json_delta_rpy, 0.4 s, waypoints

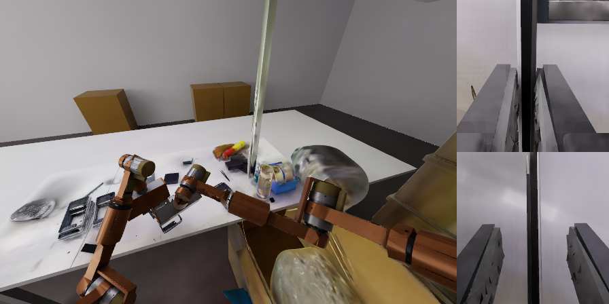R 738 220 90, 39 35 -85, 67 -74 0, 22. L 724 310 85, 0 0 -100, 67 -74 0, 4. Base. Camera 368 0 648, 82 0 -57, 0 -100 0

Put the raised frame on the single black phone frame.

{"right": {"position": {"x": -19.9, "y": -22.7, "z": 40.0}, "rotation": {"roll": 0.6, "pitch": 0.1, "yaw": 0.1}, "grip": 0.26}, "left": {"position": {"x": 1.9, "y": 7.0, "z": 0.2}, "grip": 0.00}, "base": {"forward": 0.0, "left": 0.0, "turn_left": 0.1}}
